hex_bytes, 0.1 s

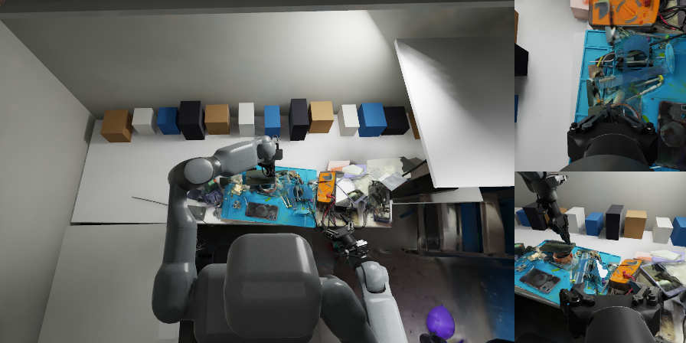R 299 1175 274, -25 57 78, 95 2 30, 89. L 66 1265 508, 22 98 1, 1 1 -100, 8. Camera 1382, -1 92 39, 100 1 0

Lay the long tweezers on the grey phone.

8008008008008008000007FA7FD81F800800800FFF
